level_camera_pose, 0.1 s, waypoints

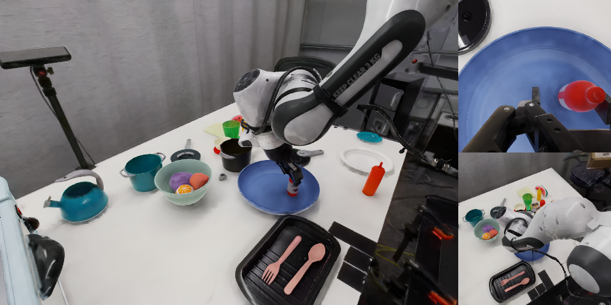R 181 431 541, 44 89 16, 34 0 -94, 59. Camera 496, -1 53 85, 100 2 0
R545608385544589516534500406059

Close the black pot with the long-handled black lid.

R546608385544588516533500406058
